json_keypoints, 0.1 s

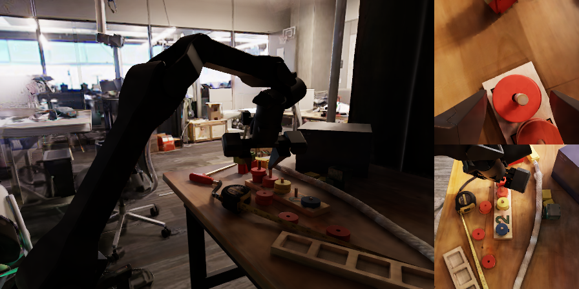R 470 163 51, 20 41 -89, 89 -46 -1, 47. Camera 26 -325 249, 54 82 -21, 83 -55 -2
{"arm": {"points": [445.8, 114.1, 158.0, 440.6, 178.8, 51.7, 500.1, 147.5, 51.0]}}

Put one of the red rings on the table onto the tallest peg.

{"arm": {"points": [445.9, 113.9, 158.0, 440.4, 178.8, 51.7, 500.4, 147.5, 51.0]}}
